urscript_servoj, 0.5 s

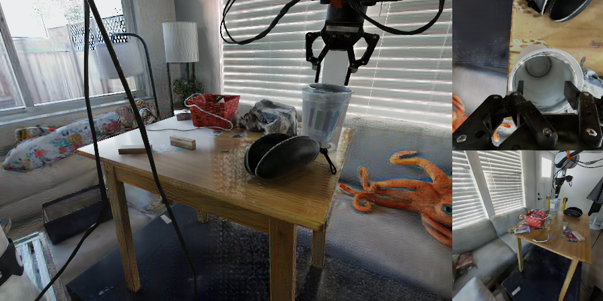R joints -11 26 -9 -72 9 98 -43, 663 -191 162, 2 8 -100, -40 92 7, 58. Camera 105 -446 230, 62 68 -38, 73 -68 -2
servoj([-0.1962, 0.4483, -0.1565, -1.2620, 0.1528, 1.7079, -0.7537])
rq_move(87)

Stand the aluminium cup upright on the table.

servoj([-0.2205, 0.4894, -0.1451, -1.1960, 0.1904, 1.6573, -0.7866])
rq_move(88)
